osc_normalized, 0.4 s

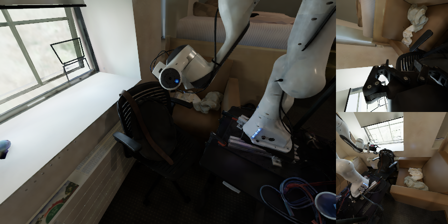R 518 71 264, 48 -76 -43, -36 27 -89, 88. Camera 117 689 620, 43 -63 -64, -82 -58 2

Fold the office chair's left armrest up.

[0.057, 0.754, -0.419, 0.006, -0.114, 0.590, -1.00]
